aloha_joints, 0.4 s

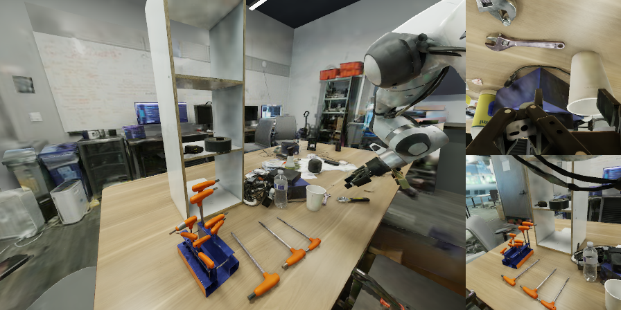R joints -17 38 -50 -116 84 113 -138, 396 -473 150, 62 18 -77, -35 94 -5, 61. Camera 159 370 501, 78 -56 -28, -58 -81 -1
[-0.298, 0.664, -0.865, -2.020, 1.460, 1.973, -2.403, 0.69]

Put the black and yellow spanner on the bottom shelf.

[-0.445, 1.033, -0.870, -1.520, 1.215, 2.017, -2.483, 0.70]
